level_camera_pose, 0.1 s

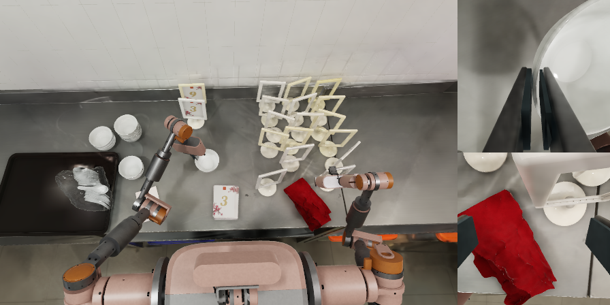R 408 1108 344, -3 95 31, 100 1 6, 78. L -150 1161 473, 21 98 -7, 93 -22 -28, 5. Camera 1277, 0 92 39, 100 0 0
R602777336497595531600501506078 L462790368521598493593478472005

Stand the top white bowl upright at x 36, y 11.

L472799369520598493593478471000
